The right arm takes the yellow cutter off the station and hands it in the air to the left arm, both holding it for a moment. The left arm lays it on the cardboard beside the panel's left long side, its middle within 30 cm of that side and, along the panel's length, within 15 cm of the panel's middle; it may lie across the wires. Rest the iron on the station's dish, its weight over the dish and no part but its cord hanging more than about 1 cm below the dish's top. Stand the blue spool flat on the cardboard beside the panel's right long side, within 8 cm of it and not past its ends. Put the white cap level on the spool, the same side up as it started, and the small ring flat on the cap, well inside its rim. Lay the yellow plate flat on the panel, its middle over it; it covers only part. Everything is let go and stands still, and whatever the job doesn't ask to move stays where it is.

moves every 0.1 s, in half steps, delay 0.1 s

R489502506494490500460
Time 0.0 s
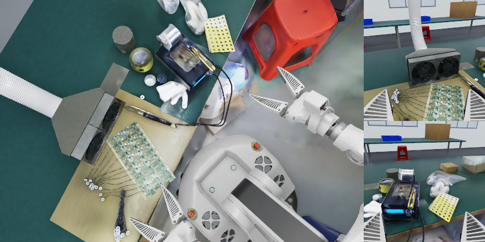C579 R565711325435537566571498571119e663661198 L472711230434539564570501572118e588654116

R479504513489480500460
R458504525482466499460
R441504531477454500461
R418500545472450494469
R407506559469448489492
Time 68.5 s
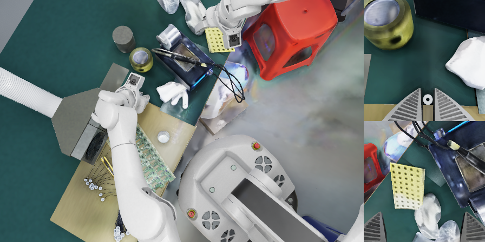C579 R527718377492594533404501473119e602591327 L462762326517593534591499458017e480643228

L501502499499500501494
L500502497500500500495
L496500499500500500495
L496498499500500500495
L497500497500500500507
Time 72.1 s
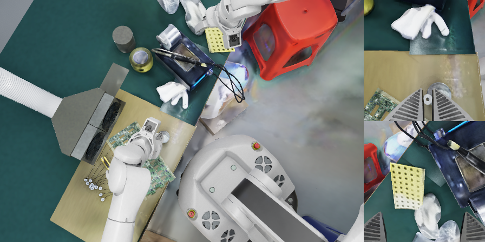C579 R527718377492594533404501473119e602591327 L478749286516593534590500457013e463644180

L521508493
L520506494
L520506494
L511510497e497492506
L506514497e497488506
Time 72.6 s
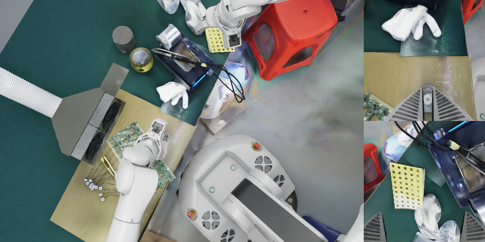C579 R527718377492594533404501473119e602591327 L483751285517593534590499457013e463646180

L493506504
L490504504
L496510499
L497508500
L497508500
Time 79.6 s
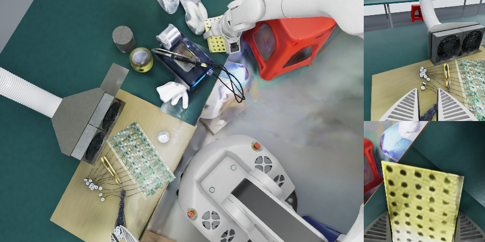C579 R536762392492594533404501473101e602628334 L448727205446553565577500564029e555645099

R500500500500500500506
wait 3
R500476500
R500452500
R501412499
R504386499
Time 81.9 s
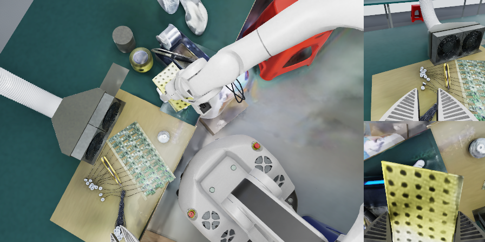C579 R494724322480595525424501435101e584607327 L448727205446553565577500564029e555645099

R434520374500478497500
R434528368499476496500
R434536368499476496500
R437550371499478496500e422566433
R441562373499478496500e428578425
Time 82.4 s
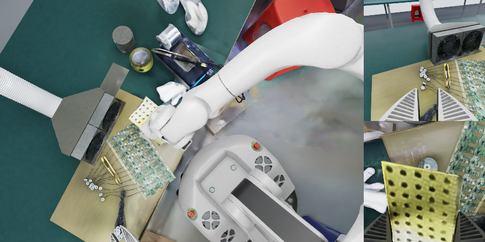C579 R473728290476595520439501421101e563616313 L448727205446553565577500564029e555645099

R449576387499480496500
R455580398499482499500
R463570415499486499500
R475564432500488497500
R485552453499492499500e489566458
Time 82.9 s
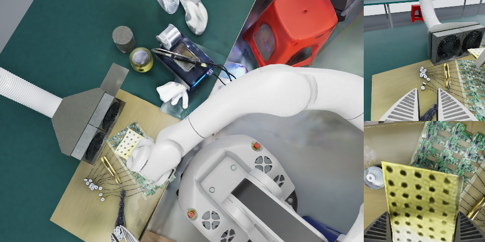C579 R460744267474595516450501413101e550633296 L448727205446553565577500564029e555645099

R496544470499494499500e499560473
R506530486
R506514494
R503502494
R503502497
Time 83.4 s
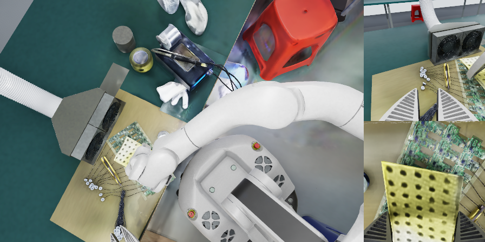C579 R459750263474595515453501412101e549642291 L448727205446553565577500564029e555645099

R503502497
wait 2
R501516499
R501528499
R501524499
R503522500
R500522503e507532493
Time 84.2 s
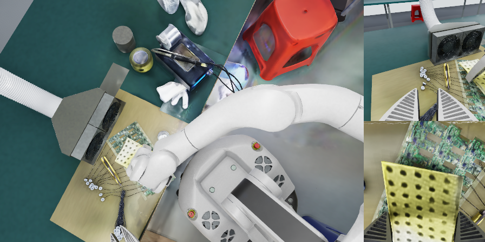C579 R459754262474596515453501412101e549644289 L448727205446553565577500564029e555645099

R500520503e507534493
R506520500
R504516501
R500512503
R500512500
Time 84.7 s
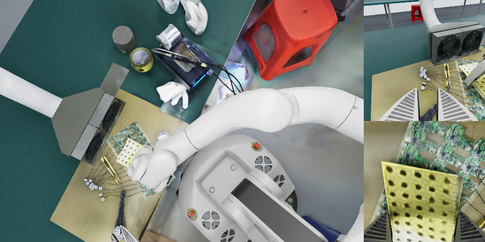C579 R459757262474596515453501412101e550649288 L448727205446553565577500564029e555645099

R501514501
R501510501e506522494
R500508503e506522494
R504512501
R504508504500502497514
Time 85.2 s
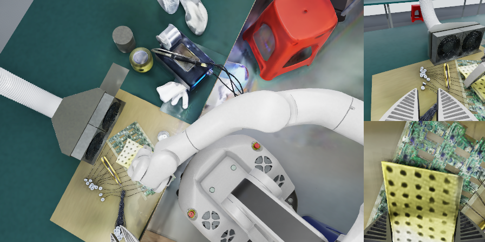C579 R459759262474595515454501411101e551652287 L448727205446553565577500564029e555645099

R500502503500500500513
R500502500500500500508
hold
hold
hold
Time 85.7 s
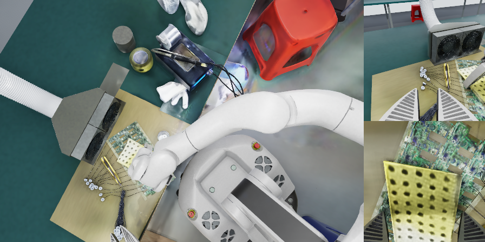C579 R459760262475596515453502412112e551652287 L448727205446553565577500564029e555645099

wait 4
R500476500
R501454499
R517422503
R534406509
R537408514
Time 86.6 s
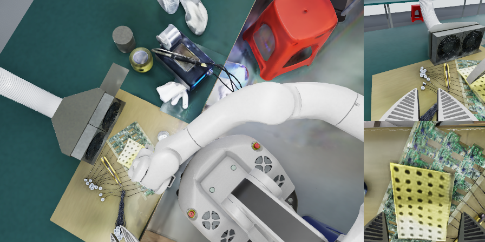C579 R462750261475596514454501411112e551648292 L448727205446553565577500564029e555645099

R535420516
R528442511
R520456509e506442525
R508476506e500454511
R497484508
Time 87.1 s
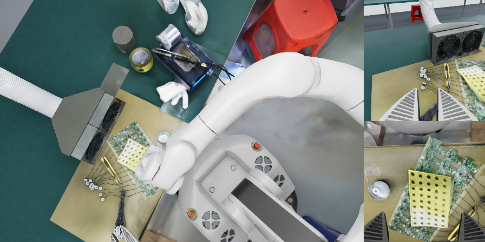C579 R469736263475596514453501412112e554637302 L448727205446553565577500564029e555645099

R499494501
hold
hold
hold
hold
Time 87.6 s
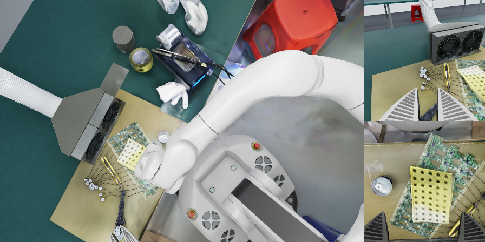C579 R469735263475596515453501412112e554634303 L448727205446553565577500564029e555645099

hold
hold
hold
hold
hold
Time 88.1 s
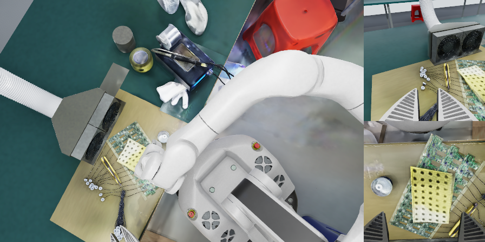C579 R469735263475596515453501412112e554634303 L448727205446553565577500564029e555645099

hold
hold
hold
